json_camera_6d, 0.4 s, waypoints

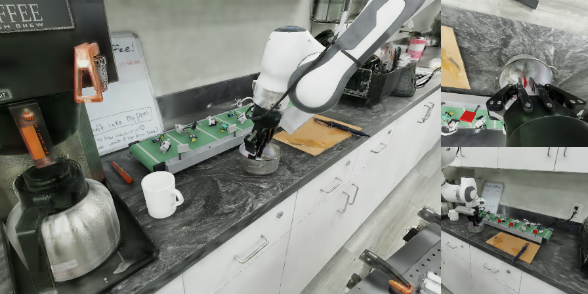R 102 24 743, -13 80 59, -63 39 -67, 26. Camera 425, -1 -87 -49
{"arm": {"position": [0.102, 0.024, 0.743], "rotation": [0.762, 0.458, -0.457, -0.634, 0.390, -0.667], "gripper": 0.026}}

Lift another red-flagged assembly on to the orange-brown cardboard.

{"arm": {"position": [0.100, 0.002, 0.729], "rotation": [0.761, 0.457, -0.460, -0.636, 0.383, -0.670], "gripper": 0.029}}
